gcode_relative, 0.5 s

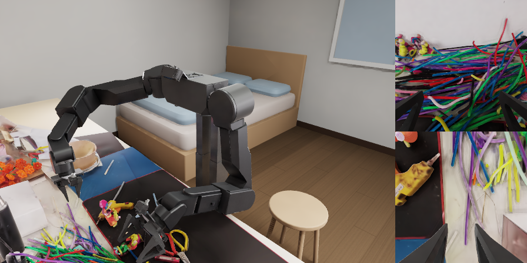R 463 -154 87, 3 23 -97, 100 -7 1, 35. L 439 232 116, 92 1 -38, 1 -100 -1, 99. Camera 684 778 730, -61 -67 -41, -74 67 0

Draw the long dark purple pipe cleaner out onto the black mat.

T1 G91 G1 X9.0 Y-24.9 Z-21.4 A-0.1 B-0.1 C-0.2 S26.1
